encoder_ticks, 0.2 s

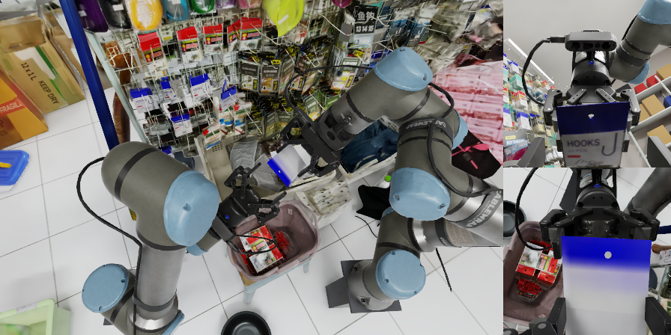R joints -26 -59 -110 -76 102 -71, 230 -88 813, -1 50 -86, 67 64 37, 71. L joints -125 -120 -135 122 68 6, 196 -44 795, 27 -68 68, -68 -64 -36, 87. Camera -112 28 1367, 51 -3 -86, -4 -100 1
1749,1379,801,1186,3210,1238,71,624,679,510,3435,2816,2121,87

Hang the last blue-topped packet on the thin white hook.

1805,1374,754,1248,3185,1289,54,624,679,510,3435,2816,2121,88
